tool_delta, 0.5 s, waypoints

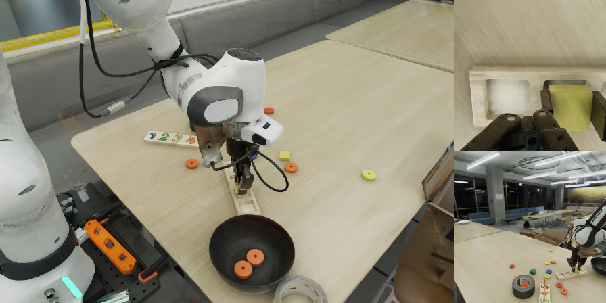R 36 563 594, 0 100 0, -21 0 98, 31. Camera 602, 0 61 79, 100 0 0

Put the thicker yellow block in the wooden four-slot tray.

R497500507500500500469
